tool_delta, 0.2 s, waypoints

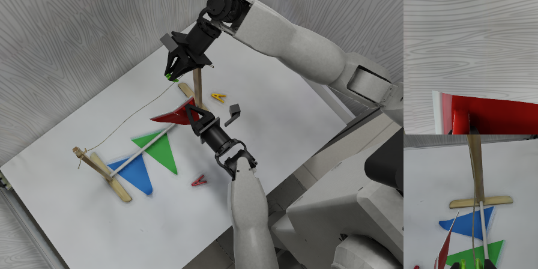R -76 880 364, -61 59 -53, -60 8 79, 15. L -34 1001 315, -64 8 77, 4 100 -7, 9. Camera 1376, 0 97 23, 100 0 0

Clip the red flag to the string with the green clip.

R500500500500500500497 L499479501506500500491
